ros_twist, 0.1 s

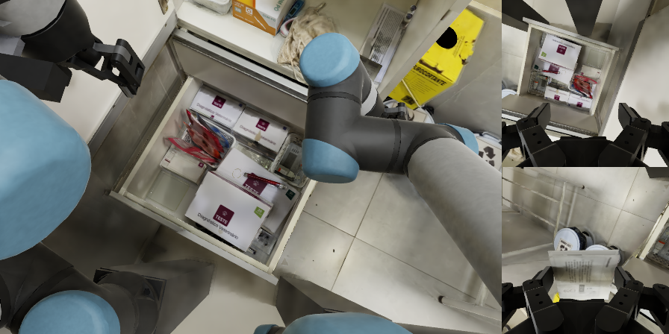R 430 -207 81, 4 -52 -85, -3 85 -52, 71. L 328 229 341, 1 0 -100, 2 100 0, 79. Camera 151 2 758, 23 4 -97, 17 -99 0

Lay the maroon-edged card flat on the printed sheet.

right_twist: {linear: {x: 0.012, y: 0.118, z: -0.035}, angular: {x: 0.09, y: -0.37, z: -0.17}}
right_gripper: {position: 0.060}
left_twist: {linear: {x: 0.000, y: 0.000, z: 0.000}, angular: {x: 0.00, y: 0.00, z: 0.00}}
left_gripper: {position: 0.080}
